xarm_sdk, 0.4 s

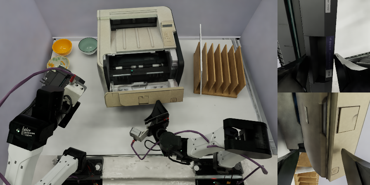R 209 -33 159, 92 39 -8, 9 0 100, 82. L 148 331 283, 69 10 -71, -35 -82 -46, 47. Camera -167 46 958, 50 0 -87, 0 -100 0
right.set_servo_cartesian([209.2, -33.1, 158.8, 94.5, -2.0, 113.0])
right.set_gripper_position(850)
left.set_servo_cartesian([147.7, 330.6, 283.3, -147.3, -31.9, -42.1])
left.set_gripper_position(487)

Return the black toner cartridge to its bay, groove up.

right.set_servo_cartesian([210.5, -45.4, 131.6, 98.8, 3.0, 112.4])
left.set_servo_cartesian([187.6, 244.5, 348.8, -140.7, -29.3, -70.2])
left.set_gripper_position(211)
